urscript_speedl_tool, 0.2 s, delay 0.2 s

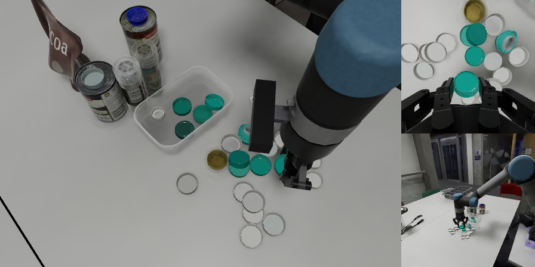R 141 466 184, 1 100 2, 15 -2 99, 36. Camera 547, -1 89 46, 100 1 0

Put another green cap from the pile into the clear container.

speedl(in_tool([-0.001, 0.002, 0.001, 0.00, 0.00, 0.00]), a=5)
rq_move(255)
